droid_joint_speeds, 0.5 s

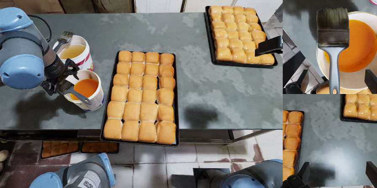R joints -73 -54 -112 -76 81 14, 374 -376 422, 49 -2 -87, -2 -100 1, 88. L joints -68 -72 -120 -78 90 -35, 379 313 225, 1 0 -100, 83 -56 0, 87. Camera 63 -1 753, 47 2 -88, 1 -100 -2

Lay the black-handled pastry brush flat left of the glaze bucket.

[0.00, 0.00, 0.00, 0.00, 0.00, 0.00, 0.00, 0.00, -0.01, -0.01, 0.00, 0.00, -0.01, 0.05]
